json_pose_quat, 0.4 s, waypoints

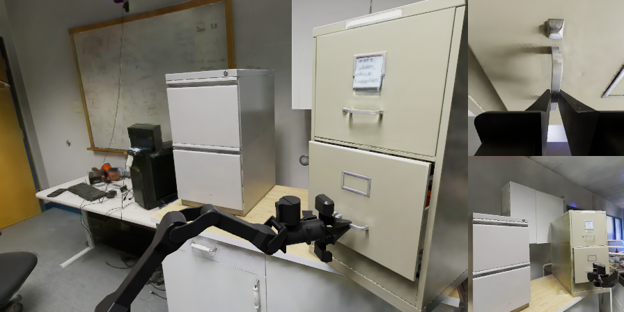R 515 -431 219, 69 -72 0, 0 0 100, 7. Camera -244 -559 626, 81 53 -25, 54 -84 -5
{"arm": {"position": [0.515, -0.431, 0.219], "rotation": [0.658, 0.655, 0.263, 0.264], "gripper": 0.007}}

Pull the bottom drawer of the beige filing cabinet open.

{"arm": {"position": [0.431, -0.390, 0.218], "rotation": [0.658, 0.655, 0.263, 0.262], "gripper": 0.000}}
